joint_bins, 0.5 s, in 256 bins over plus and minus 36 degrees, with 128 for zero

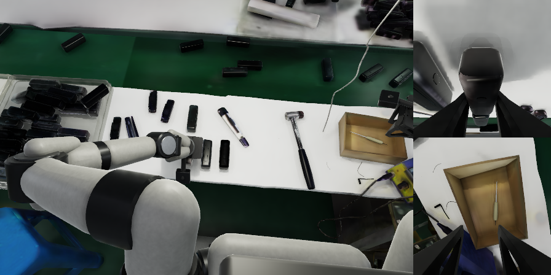R joints -45 72 -50 -90 10 18 -62, 449 -392 155, 8 19 -98, 95 -33 1, 44. L joints -44 59 -80 -105 -84 -12 -39, 385 198 25, 40 0 -91, -3 100 -1, 31. Camera 5 99 878, 44 5 -90, 10 -99 0

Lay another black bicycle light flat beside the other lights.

128 128 128 128 128 128 128 128 128 128 128 128 129 127 128 138
